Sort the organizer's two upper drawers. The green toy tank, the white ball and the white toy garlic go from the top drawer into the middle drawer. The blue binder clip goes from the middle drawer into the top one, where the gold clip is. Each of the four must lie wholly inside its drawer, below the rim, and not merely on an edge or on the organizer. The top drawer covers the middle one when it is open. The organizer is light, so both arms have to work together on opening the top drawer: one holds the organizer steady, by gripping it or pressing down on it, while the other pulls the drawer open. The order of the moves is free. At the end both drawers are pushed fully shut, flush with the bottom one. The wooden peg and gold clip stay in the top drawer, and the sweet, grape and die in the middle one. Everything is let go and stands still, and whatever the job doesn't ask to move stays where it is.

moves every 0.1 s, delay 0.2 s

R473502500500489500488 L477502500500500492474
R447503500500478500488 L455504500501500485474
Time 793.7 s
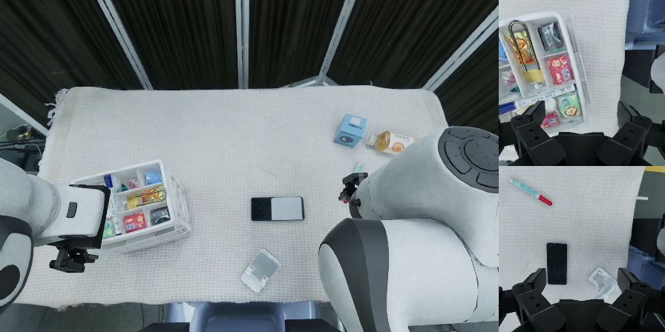C569 R554641275501600500506500400085e558556157 L428642269499600497502497400085e431557152

R422505500500468500478 L434505500501499478460
R410507500499464501489 L424507500501499475465
R408509501498462501478 L426514503501498471460
R410510503498462501488 L431520506500499469461
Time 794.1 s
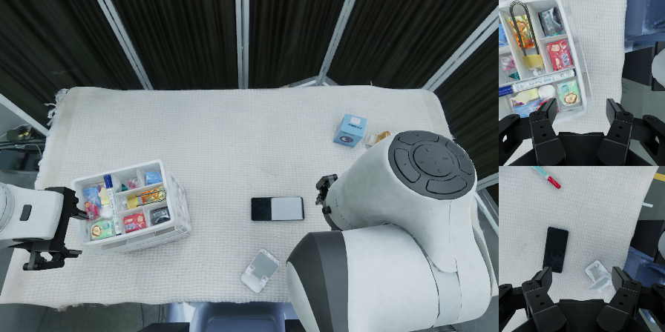C569 R536641274502600502531502405062e560555159 L412642267515599500502500400048e428556154

R411511506497462501478 L447536511498499466467
R411511506497462500488 L458549515497500464481
R410511506496462500478 L475564520497501463491
R409511506496462500488 L485574523496502464500
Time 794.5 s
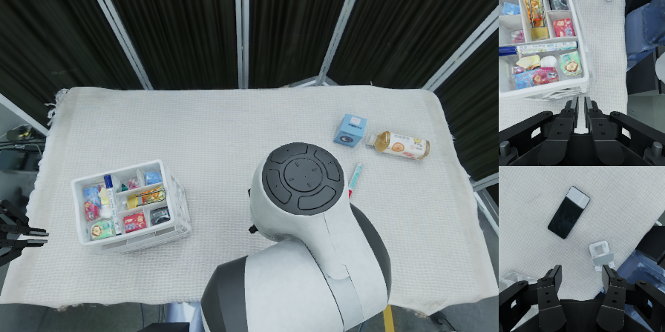C569 R510642274502600504565502424039e561552167 L394648267549587506504504400001e421553169

R410511506496463501477 L490577524496503467500
R411511506496464501488 L490578523496503470500
R415511506496465500480 L490572521496503474499
R417511506497466500490 L489566517497503476499
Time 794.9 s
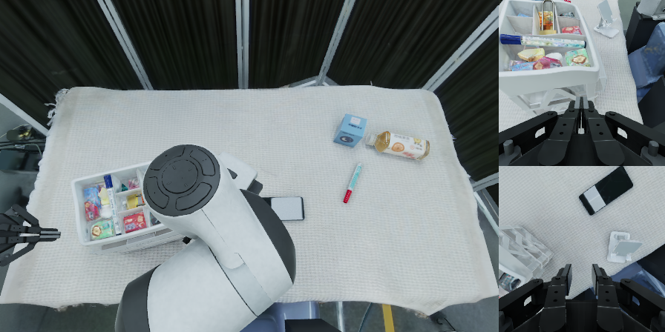C569 R484644275501600504588501453015e555549182 L393666272578562507506504400001e415553205

R427514507497472499486 L492556511498502478499
R437517507498476499494 L495546508500501479499
R451523506499484498494 L501532500501500484499
R462527504499490498500 L507521493501500488499
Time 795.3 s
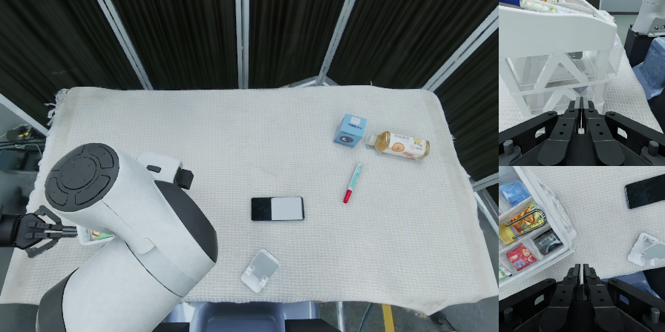C569 R463646274499600502598501479003e547549194 L393683274589546503504499400001e410566236

R475529503500494499500 L515511484501499493499
R483530503500497499500 L522505479501499496499
R491528504 L528502472501498497499
R496525504 L533502466
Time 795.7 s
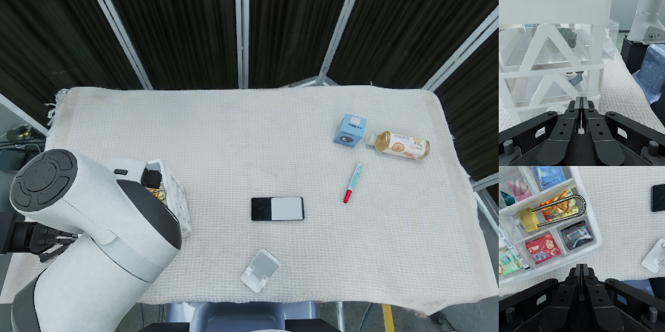C569 R451654274499600500599501490001e540550203 L395691270594535502503498400001e405575244

R498523503 L527500473
R499522502 L518497482
R500517501 L510495490
R501513500 L504496494
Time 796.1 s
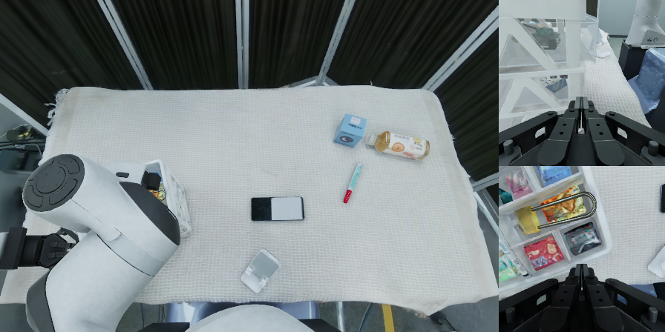C569 R450659275499600500600501490001e538551207 L402692263594533504505498400001e406573242

R501509500 L503497495
R502507500 L503498494
R502507500 L503499494
R502507500 L502499496
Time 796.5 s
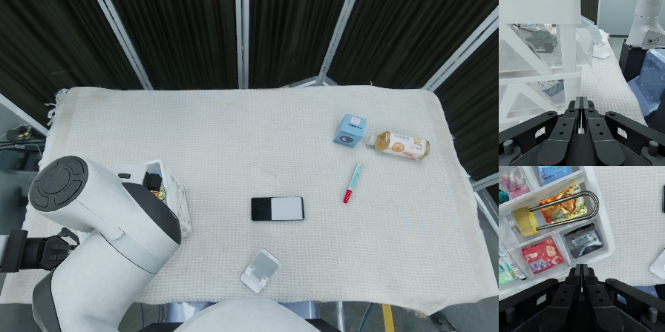C569 R450661275499600500600501490001e538552208 L403691263594533504505499400001e407572241

R502507500 L501499498
R502507500
R502507500
R502507500
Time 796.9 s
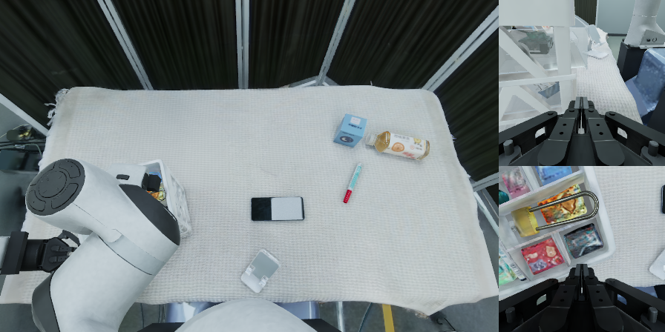C569 R450661275500600501600500490001e537552207 L403691262594534504504499400001e407571240

R502507500
R502507500
R502507500
R502507500 L504501502
R502507500 L508501503
R502507500 L512501504
R502507500 L515500506
R502507500 L513499506
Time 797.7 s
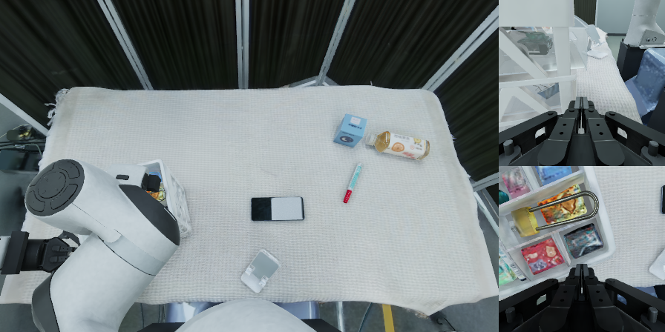C569 R450661275500600501600500490001e537552207 L404691262594534503503499400001e408570240

R502507500 L509499507
R502507500 L505499507
R502507500 L503499507
R502507500 L502500507
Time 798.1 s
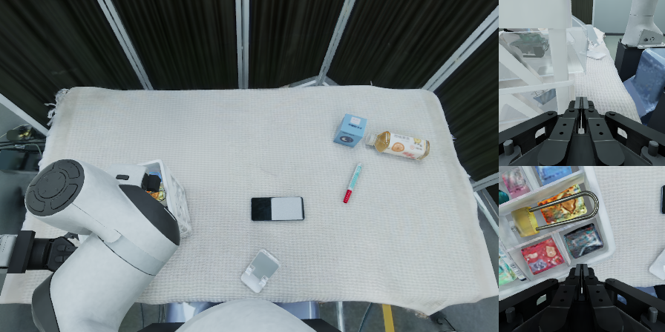C569 R450661275500600501600500490001e537552207 L407691262594534501502499400001e409570240

R502507500 L502500506
R502507500 L502500506
R502507500 L502500506
R502507500 L501499506
R502507500 L501499506
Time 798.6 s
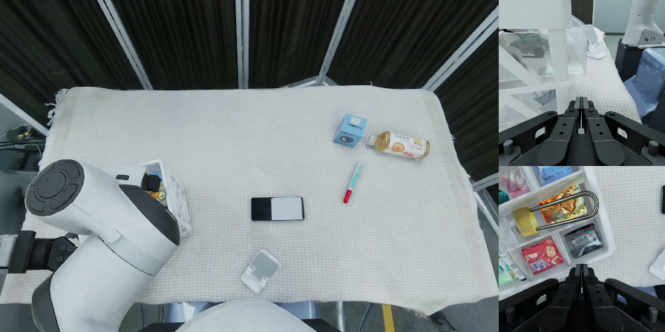C569 R450661275500600501600500490001e537552207 L407691262594534502502499400001e409570240

R502507500 L501499506
R502507499 L501499505
R502507499 L501499504
R502507498 L500500502
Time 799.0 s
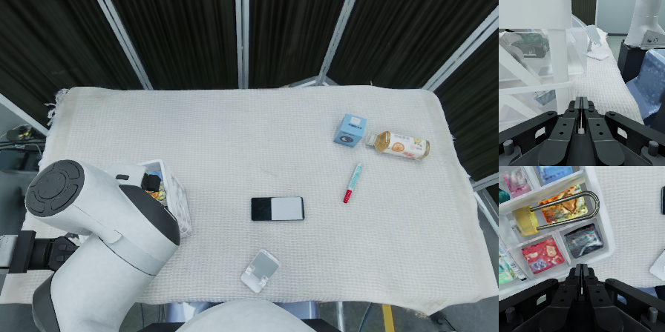C569 R450661275500600502599500490001e537552207 L407691263594534504504499400001e409569239

R503507498
R503507498
R503507498
R503507498 L501500495
R503507498 L503500490
R503507498 L505500483
R503507498 L506500476
R503507498 L508500467
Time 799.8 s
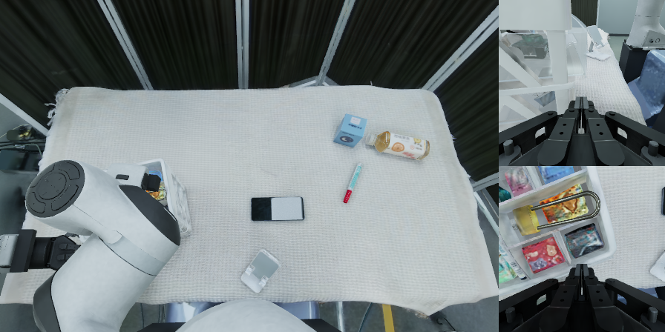C569 R450661276500600502600501490001e537552207 L408691263594534504505499400001e409569239

R503507498 L510500459
R503507498 L512500455501503500499
R503507498 L512500453501505500499
R503507498 L511500457501505500499
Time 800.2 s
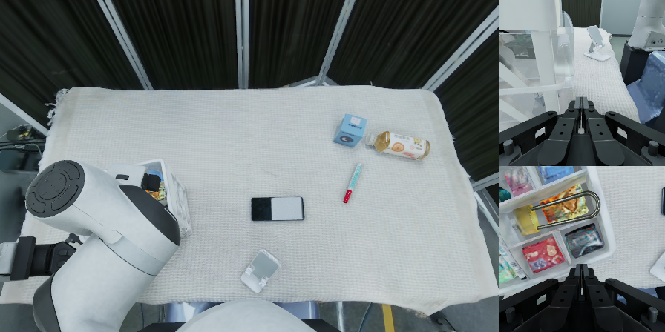C569 R449661276500600502600500490001e537552207 L409691258594534508509499400001e409567236

R503507498 L510500462501506500499
R503507498 L509500467501506500499
R503507498 L508500470500506500499
R503507498 L508500472500506500499
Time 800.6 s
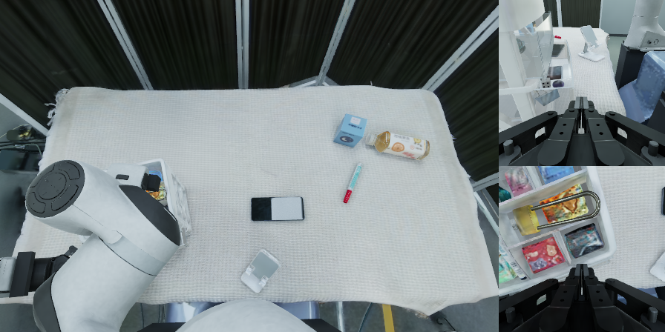C569 R450661276500600502600500490001e537552207 L411691251594534508509499400001e408565233

R503507498 L508500473500506500499
R503507498 L508500473500506500499
R503507498 L508500473501506500499
R503507498 L501500474501506500499
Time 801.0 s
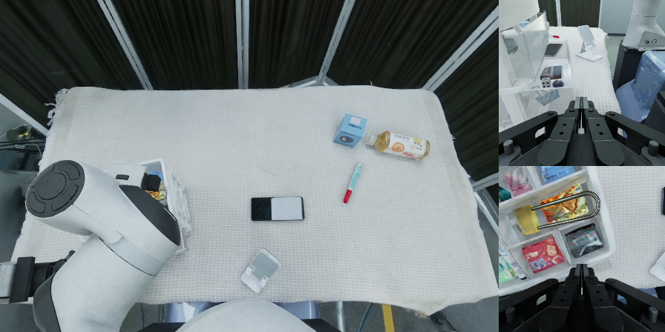C569 R450661276500600502600500490001e537552207 L411691250594534509509499400001e408564232

R503507498 L495500475501506499499
R503507498 L486500476500506499499
R503507498 L478499476500506499499
R503507498 L471495484500506499499
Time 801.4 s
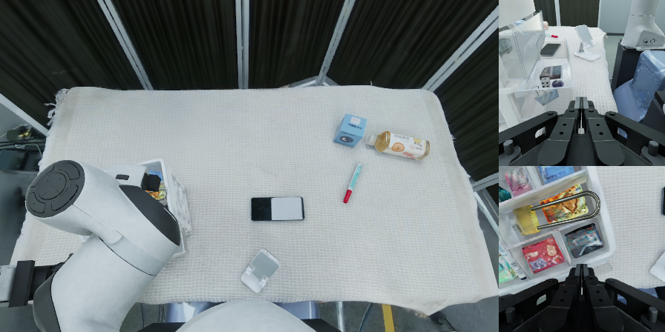C569 R450661276500600502600500490001e537552207 L411691247594534508509499400001e408564231

R503507498 L466491491500506499499
R503507498 L466484505500506499499
R503507498 L468479516499506499499
R503507498 L471469525497506500499
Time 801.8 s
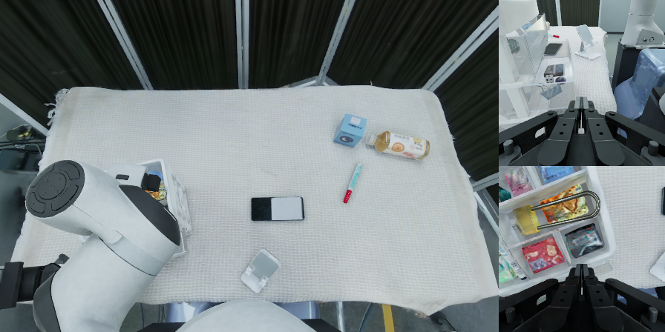C569 R449661276500600502600501490001e537552207 L405688249593535510510502400001e406564230

R503507498 L473460532497505502499
R503507498 L479446534498503507499
R503507498 L486434534499501511499
R503507498 L492424531500499514499
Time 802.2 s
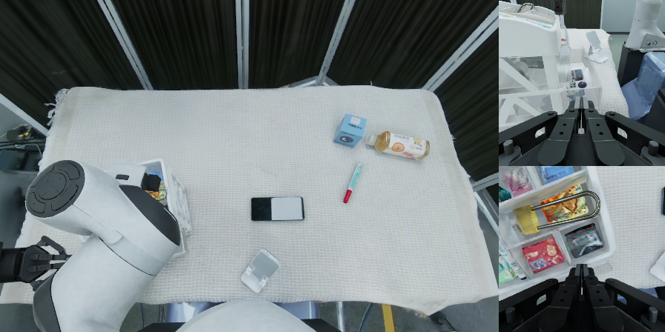C569 R449661276500600502600501490001e537552207 L397679261593537509509501400001e408561226

R503507498 L495420526501497517499
R503507498 L496421521501497518499
R503507498 L497423519501497519499
R503507498 L499451507501499514499
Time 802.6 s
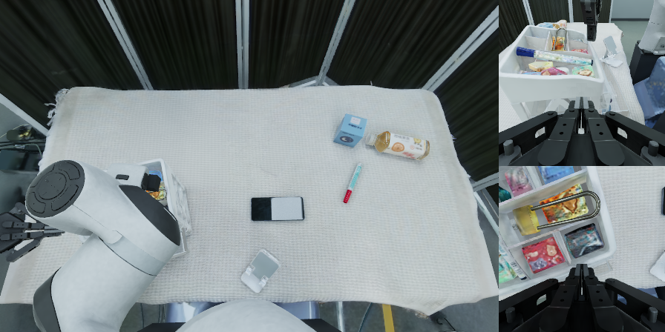C569 R449661276500600502600501490001e537552207 L395658275587547513513503401001e413554211

R503507498 L499478497500501509499
R503507498 L498502490498503505499
R503507498 L497517487496504504499
R503507498 L497521487495504503499
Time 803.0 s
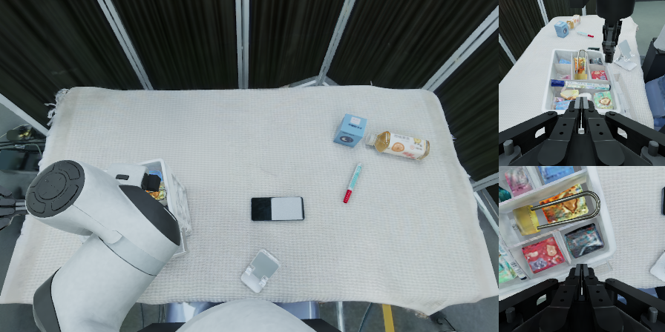C569 R449661276500600502600501490001e537552207 L395637281580556521518510402001e417549190

R503507498 L496519487495505503499
R503507498 L496514490497504503499
R503507498 L495509495498503502499
R503507498 L495505498
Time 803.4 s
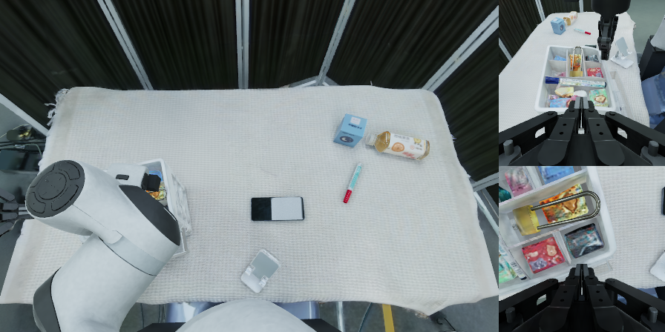C569 R449661276500600502600501490001e537552207 L395641279580558517516506401001e417549190

R503507498 L496502499
R503507498 L497500500
R503507498 L497498501
R503507498 L499497501
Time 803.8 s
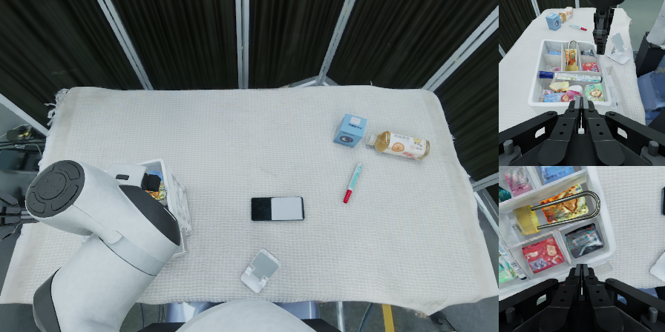C569 R449661276500600502600501490001e537552207 L395643278579559515514506401001e417549191

R503507498 L500497501
R503507498 L501498500
R503507498
R503507498
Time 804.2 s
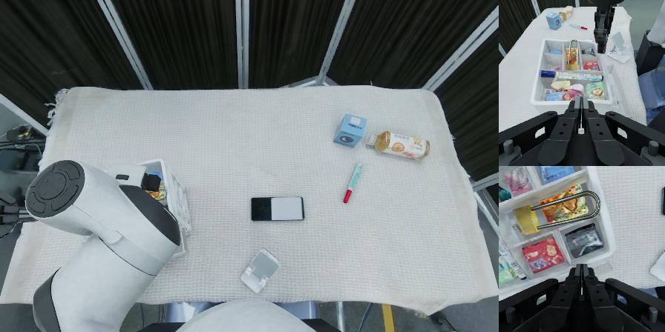C569 R449661276500600502600501490001e537552207 L394643278579559515514507401001e417549191

R503507498
R503507498
R503507498
R503507498
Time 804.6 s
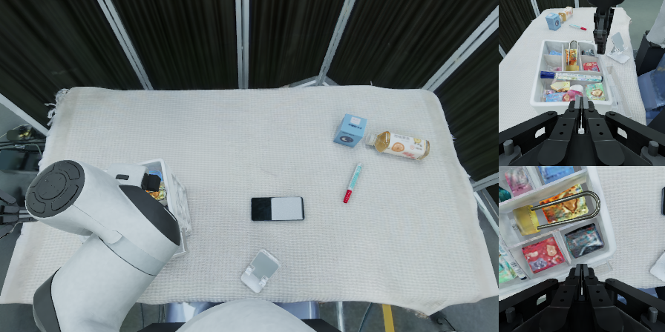C569 R449661276500600502600501490001e537552207 L394642278579559515514506401001e417549191

R503507498 L500501500499500501499e500500498
R503507498 L500504501497500506499e500500490
R503507498 L501506504494499513499e498500478
R503507498 L502507511493497519499e494502464
R503507498 L507503520496495524499e487505449
R503507498 L513498529501493524499e476510438
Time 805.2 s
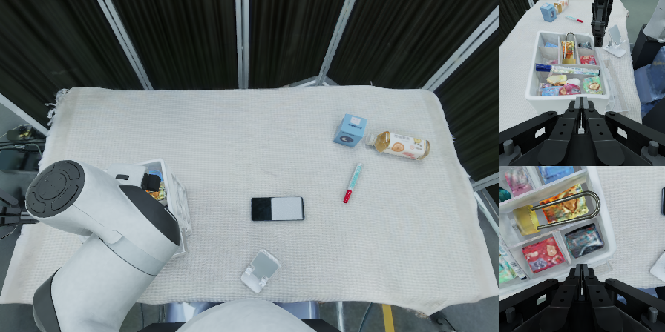C569 R449661276500600502600501490001e537552207 L393646278573568509512501401001e416549189

R503507498 L521493536507491522499e463516432
R503507498 L530489541512491517499e450523435
R503507498 L539486543516491510499e442529442
R503507498 L546484541518492504499e439532453
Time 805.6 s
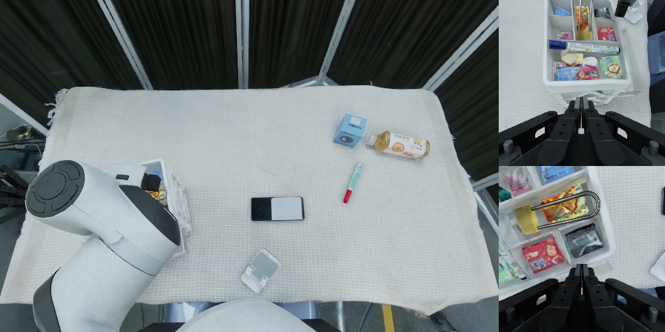C569 R449661276500600502600501490001e537552207 L393647290548587511516504401001e410551181

R503507498 L546485534518494499499e444532464
R503507498 L539487522514496495499e455527472
R503507498 L528491509510497494499e468521478
R503507498 L517493501507498494499
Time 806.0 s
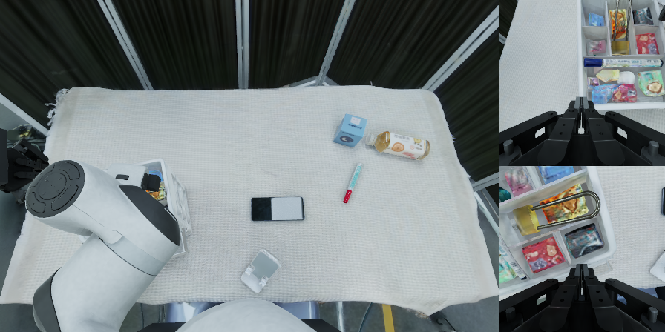C569 R449661276500600502600501490001e537552207 L402644302539589524520517404001e399556173

R503507498 L511495498505498495499
R503507498 L510496498504498496499
R503507498 L510496498504498496499
R503507498 L510496498504498496499
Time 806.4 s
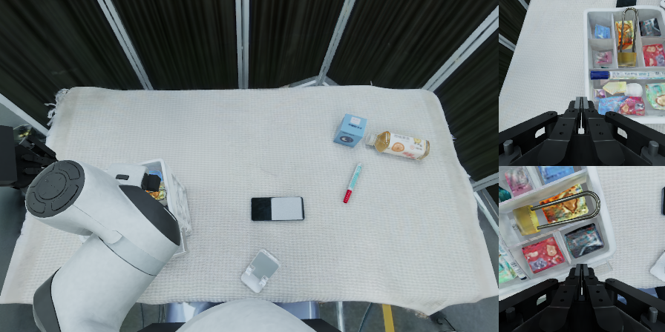C569 R449661276500600502600501490001e537552207 L405643303541587528521521404001e395559171

R503507498 L510496498503499496499
R503507498 L508495498503499496499
R503507498 L505495499502500498499
R503507498 L502497500
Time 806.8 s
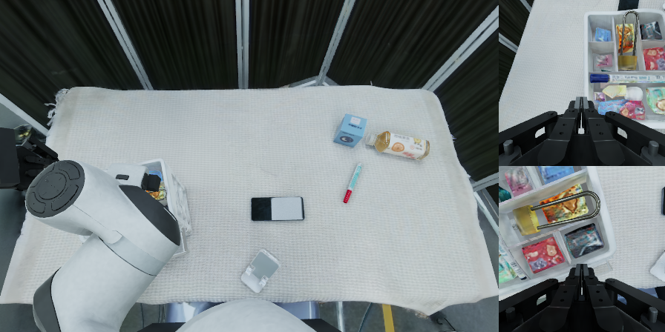C569 R449661276500600502600501490001e537552207 L407643303542586530522522405001e393560170

R503507498
R503507498 L498501501
R503507498 L498502501
R503507498 L498502501
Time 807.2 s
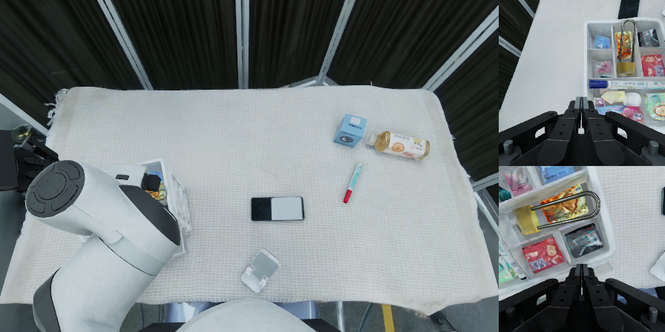C569 R449661276500600502600501490001e537552207 L408641302544584532523524406001e391561167

R503507498 L498502501
R503507498 L498502501
R503507498 L498502501
R503507498 L498502501
R503507498 L498502501
R503507498 L498511502
R503507498 L499520503
R503500496 L500526503
R504493494 L501528502
R503488491499499499499 L501525501
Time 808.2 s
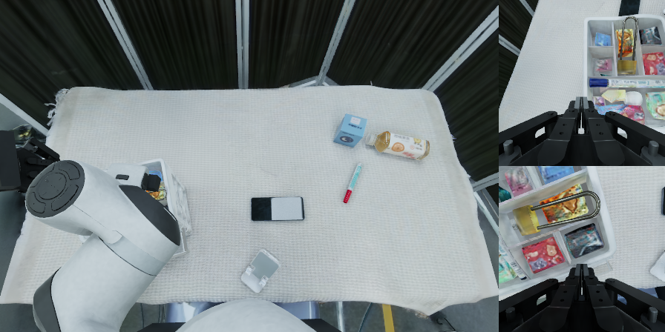C569 R449661276500600502600501490001e537552207 L408645303543584532524523406001e391561169

R503484489500498499499 L500521500
R499484484502495499499 L499514500
R496485481504492500499 L499508500
R491488476508487500499 L500504498
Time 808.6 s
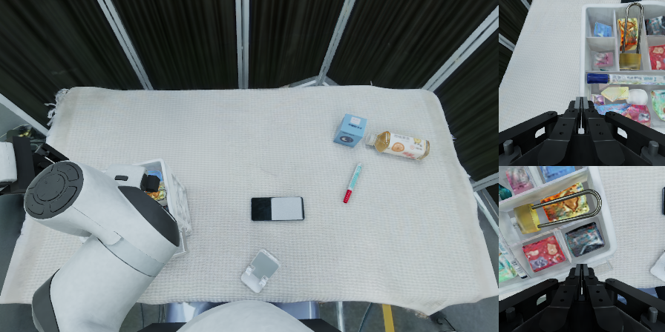C569 R449660275500600502600501491001e537552207 L408651303543585531524522405001e391560172

R487492474511483500499 L501504496
R484496473512480501499 L501504496
R484499473512479501499 L501504496
R487507479511482501499 L501504496
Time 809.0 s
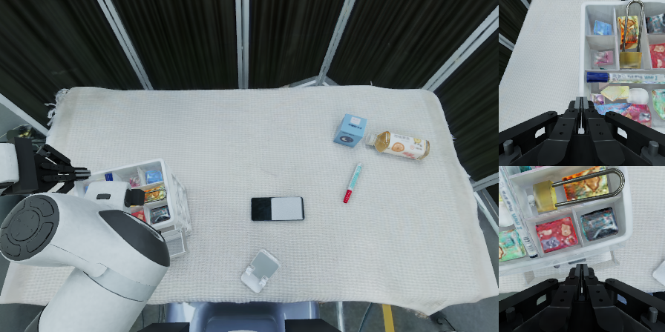C569 R443661268499599511600501505001e537551204 L408651303543585531524522406001e391560172

R491514485509484500499 L501504496
R496525496506490500499 L501504496
R498535504503495500499 L501504496
R498540509 L501504496
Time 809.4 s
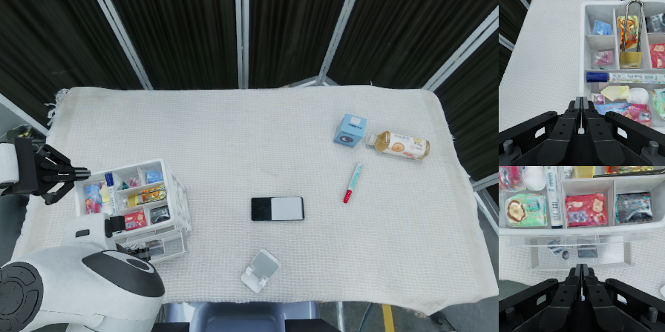C569 R439666261495598520597500523001e536551203 L408651303543585531523523405001e391560172

R497542512 L501504496
R496536514 L501504496
R496530515 L501504496
R495519514 L501504496
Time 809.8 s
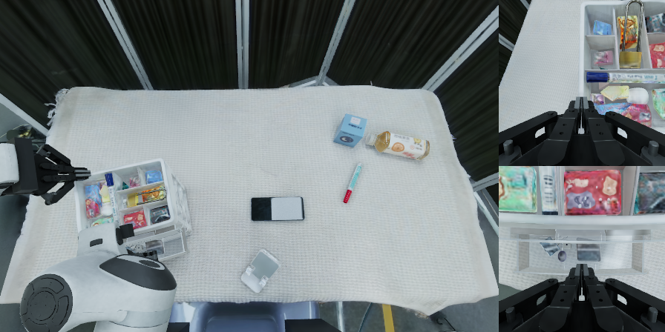C569 R439678261495598521597500525001e533553208 L408651303543585531523523405001e391560172

R495511513 L501504496
R494503512 L501504496
R493498512 L501504496
R493496512 L501504496
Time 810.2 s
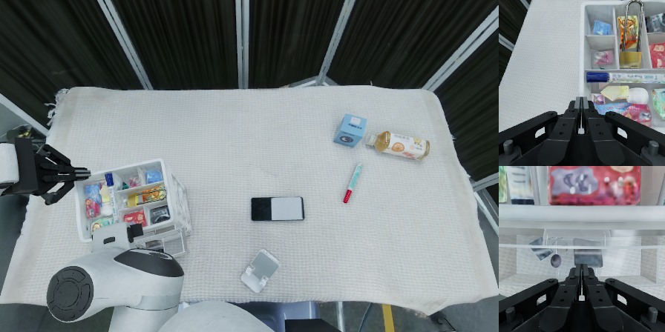C569 R439687262495598520597500525001e529556214 L408651303543585531523523405001e391560172

R493496512 L501504496
R494496508 L501504496
R495495504 L501504496
R497495496 L501504496
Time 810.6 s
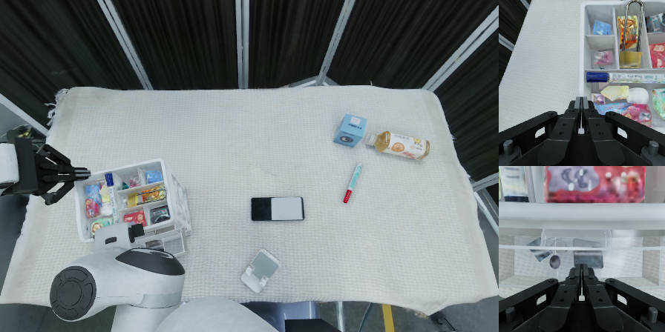C569 R439688262495598520597500525001e528556214 L408651303543585531523523405001e391560172

R500494489 L501504496
R504494476495501498499 L501504496
R509493465490501497499 L501504496
R513490457485501495499 L501504496
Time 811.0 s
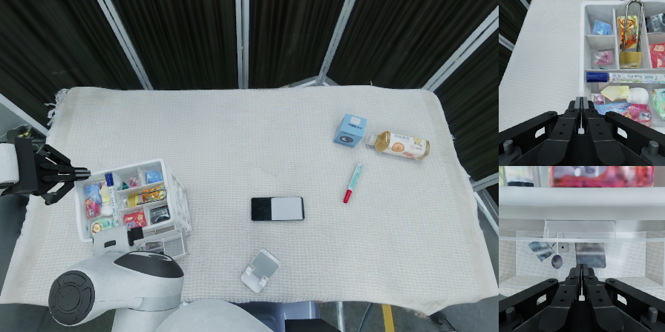C569 R439689259495598519597500525001e528556214 L408651303543585531523523405001e391560172

R517488455483500494499 L501504496
R515486470488500496499 L500504496
R512486486494499497499 L500504496
R509487497497499498499 L501504496
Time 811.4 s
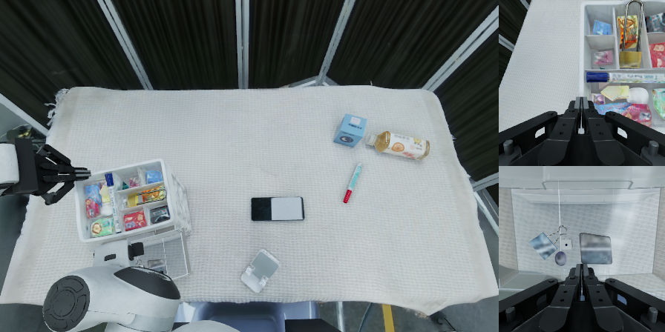C569 R441690245499600503597500524001e528555212 L408651303543585531523523405001e391560172

R508488500 L500504496
R507488500 L500504496
R507488500 L500503497
R506489500 L500504497
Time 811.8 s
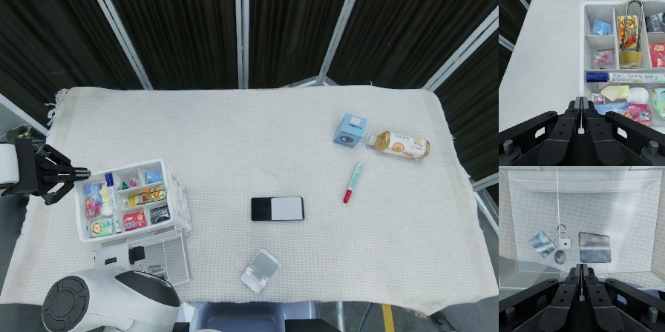C569 R442689244499600502597500524001e529555210 L408651303543585531523523405001e391560172

R503491499 L500504497
R501494499 L500504496
R499498499 L500504496
L500504496
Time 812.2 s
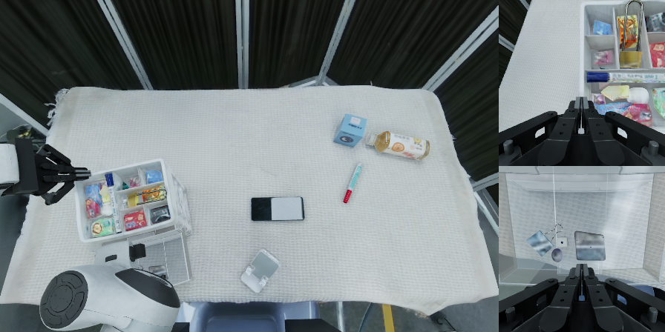C569 R443686245501600501597499525001e531554209 L408651303543585531523523405001e391560172

R499502499 L500504496
R499503499 L500504497
R499503499 L500504497
R499503499 L500504497
R499503499 L500504497
R499503499 L500504497
R499502499 L500504497
R499502499 L500504497
R498496506 L500504497
R497490512 L500504497
R496472515499499501514 L500504497
R495453517498497502514 L500504497
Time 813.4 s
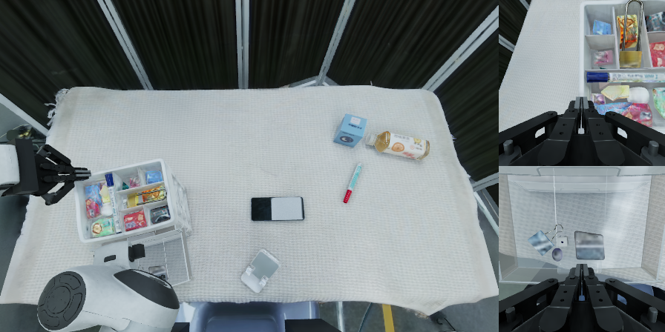C569 R443686245500600501597499525001e532553208 L408651303543585531522524405001e391560172

R494450517494489507540 L500504497
R495453514491483510540 L500504497
R498468512493486508540 L500504497
R500482511497492505540 L500504497
